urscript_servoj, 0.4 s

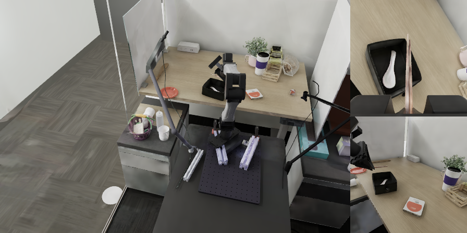R joints -43 71 55 -27 -3 -46, 238 -254 396, 58 -46 -67, -10 -86 51, 9. Camera -665 928 1354, 58 -48 -66, -65 -76 -1
servoj([-0.7560, 1.2370, 0.9635, -0.4642, -0.0593, -0.8087])
rq_move(223)

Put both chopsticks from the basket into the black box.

servoj([-0.7468, 1.2840, 0.8019, -0.3126, -0.0476, -0.7809])
rq_move(255)
